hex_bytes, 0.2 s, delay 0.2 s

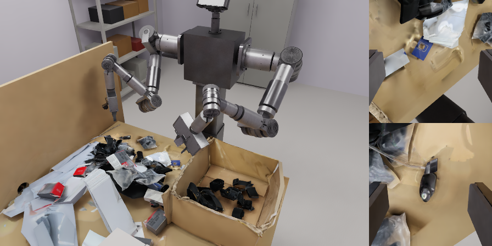R -389 797 1225, -3 100 -3, -32 2 95, 42. L -19 712 870, -37 84 41, -53 -55 65, 49. Camera 957, 0 56 83, 100 0 0

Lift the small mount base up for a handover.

8008008008008008007A77DD96F8178007C76FD63C
